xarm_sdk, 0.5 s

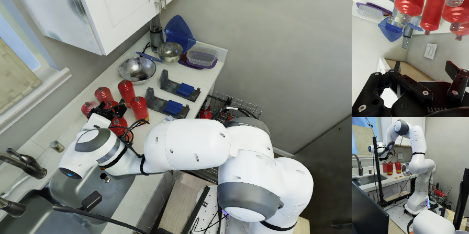R 703 -109 299, 35 -91 -23, 88 40 -24, 88. Camera 249 197 878, 25 -50 -83, -89 -45 0
arm.set_servo_cartesian([703.4, -108.9, 299.3, -133.8, 70.6, 158.9])
arm.set_gripper_position(850)

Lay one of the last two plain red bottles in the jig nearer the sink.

arm.set_servo_cartesian([695.4, -189.9, 301.5, -128.3, 53.4, 169.3])
